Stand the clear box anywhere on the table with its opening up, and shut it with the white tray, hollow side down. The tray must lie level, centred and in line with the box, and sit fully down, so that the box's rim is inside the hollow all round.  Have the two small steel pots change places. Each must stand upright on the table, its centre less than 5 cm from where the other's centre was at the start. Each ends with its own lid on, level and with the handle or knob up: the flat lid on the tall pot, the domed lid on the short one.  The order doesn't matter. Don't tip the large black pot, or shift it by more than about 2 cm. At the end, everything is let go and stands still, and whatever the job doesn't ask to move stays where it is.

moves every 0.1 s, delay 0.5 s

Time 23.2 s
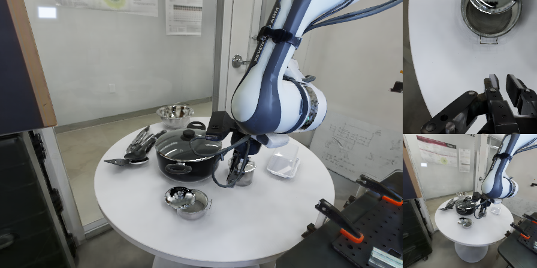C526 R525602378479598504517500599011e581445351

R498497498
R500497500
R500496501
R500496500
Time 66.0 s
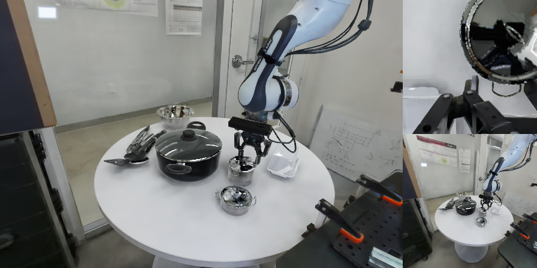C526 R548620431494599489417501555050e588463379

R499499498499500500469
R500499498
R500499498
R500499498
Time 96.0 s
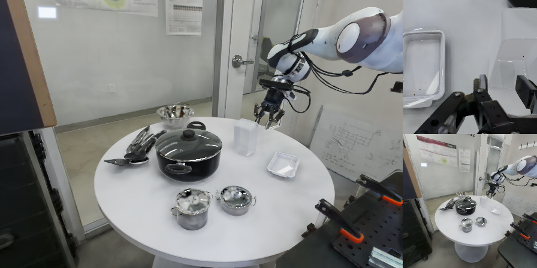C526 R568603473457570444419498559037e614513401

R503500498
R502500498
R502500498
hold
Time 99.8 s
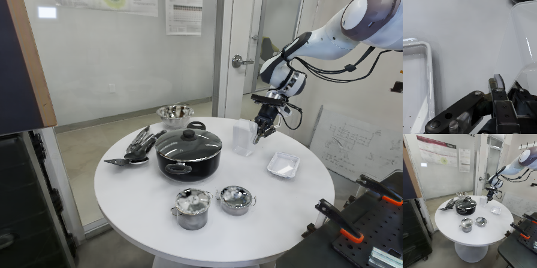C526 R559616463454572448425500566003e612499401

R501503501
R501503501
R501503501
R501503501
R501503500
R501503500
R501503500
R501493501502498501497
R502483502504496501497
R500481506509491502497
R498479510514487503497
R496479512518483503497
R495481511520482503497
R495482510520481503497
R495483509521481503497
R495483509521480502497
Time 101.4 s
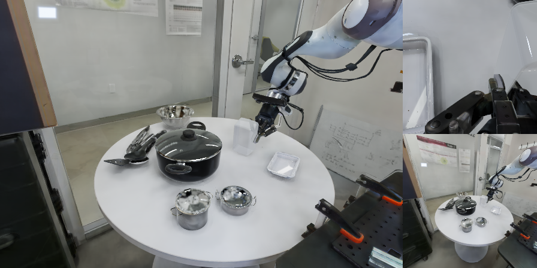C526 R560615464454573450423495563003e613498401

R495482509521480502497
R495482509520480502497
R495481510520480503498
R495482510521481503498
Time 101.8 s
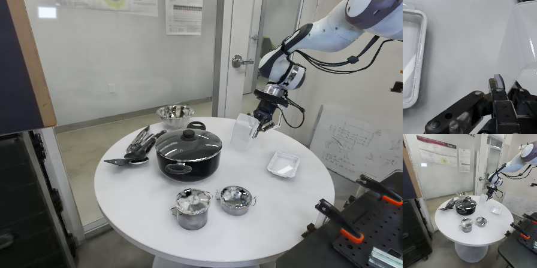C526 R558612469457580458415480548003e612492400

R495483510521481503497
R495484509521481503497
R496485509520481503497
R496487510520481503497
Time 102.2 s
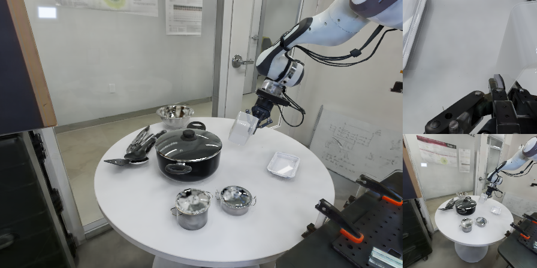C526 R557610473461586468409468526003e612487398

R496488511520480503498
R495490511520480504498
R495491511521481504498
R495493512521481504498
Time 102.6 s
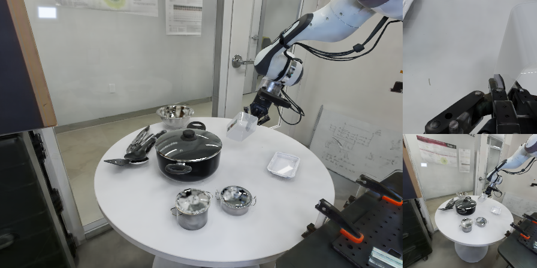C526 R555608478462590480408461502003e612482397

R494495512521481504497
R493497513521481504498
R492500514521481504497
R491503516521481505498
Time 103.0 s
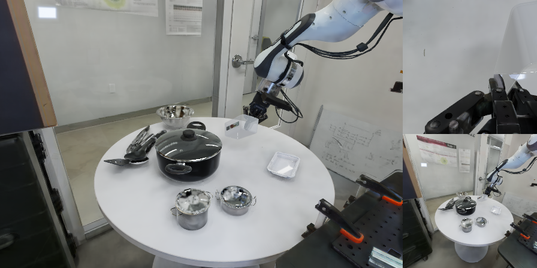C526 R554608482460591492411459477003e614481396

R491505517521481505498
R490505518521481506497
R490505519521481506498
R490504520521481506497
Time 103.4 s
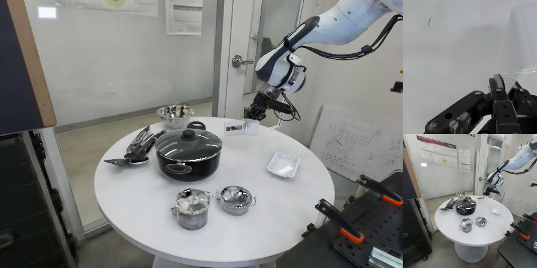C526 R553609485457590503419463454003e618481397

R490504521521482506498
R489504523522482506498
R489504525522482506498
R491507523517487505498
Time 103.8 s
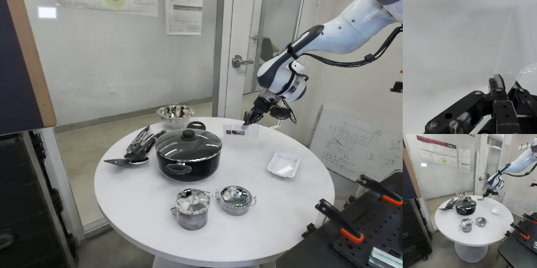C526 R552611488452587513431472433003e623486398

R493510521512492504498
R494509518508495503497
R493507516506497502498
R494505514504499502498
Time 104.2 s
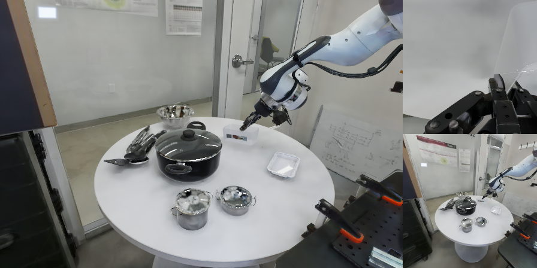C526 R550614491445581519447483417003e630494400

R495503514504500501498
R496503513503500501498
R496505512
R497506511
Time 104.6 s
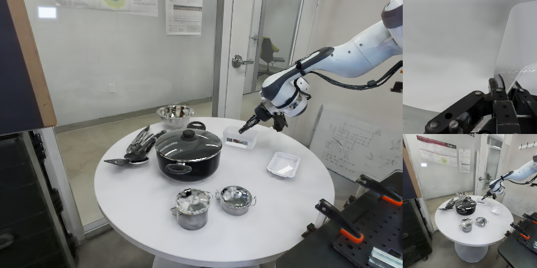C526 R549618493440577522455491411003e635502400

R497506510
R498506509
R498506508
R498506508
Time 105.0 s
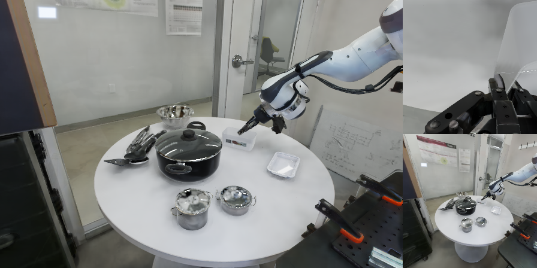C526 R549619494440576523456491411003e635505400

R499506506502499499520
R499506504501499499520
R499506503501499499517
R499502504501500499509
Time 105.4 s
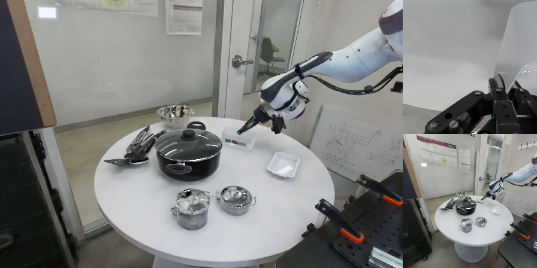C526 R548619495439576523455491411003e635506401

R499497505
R499495504
R499495502
R500497500
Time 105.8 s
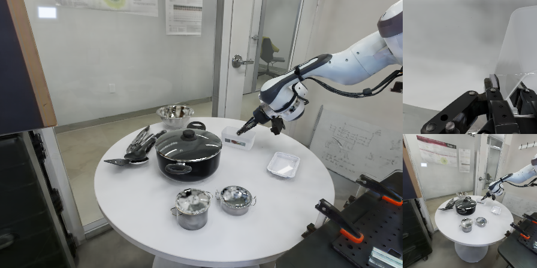C526 R548621495439575524456492411017e634508401

R502498499
R503498498
R503498498
R502498498
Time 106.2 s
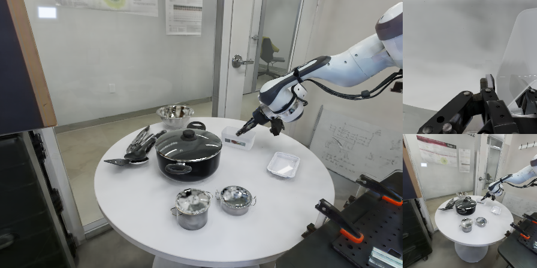C526 R548622497439575524456493410022e634509401

R502498498
R501499497
R500500496
R500500496
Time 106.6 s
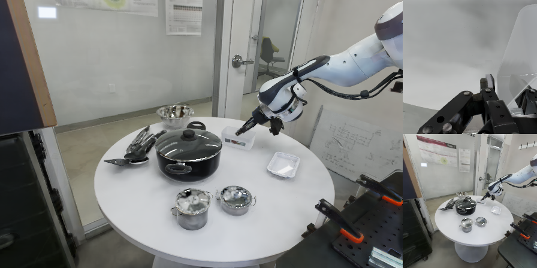C526 R548621497439575525456494410022e633509401

R499500497
hold
hold
hold
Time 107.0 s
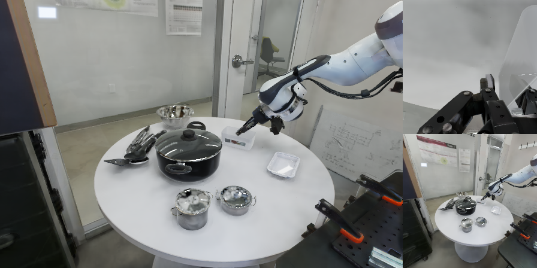C526 R548621497439576525456494410022e633509401

hold
hold
R514483495499499500500
R527465489498499499500
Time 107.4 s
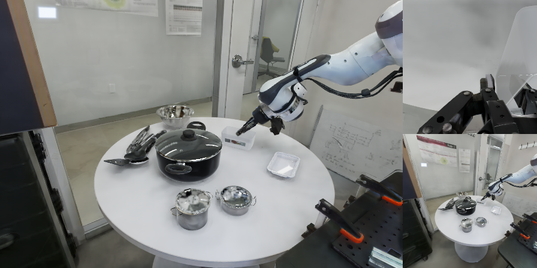C526 R548621496440576524456494410022e634508401

R537453481492498496500
R541446473486497493500
R542456464481496491500
R541468460480496490500
R535480462482496491500
R534490461482496492500
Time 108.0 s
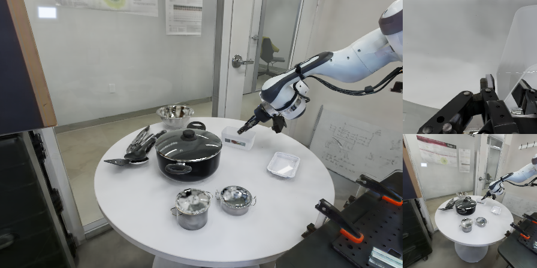C526 R551617496440576524455494411022e635504400

R533495461483496493500
R533497462483496494500
R534497463483496494500
R534496463483496494500
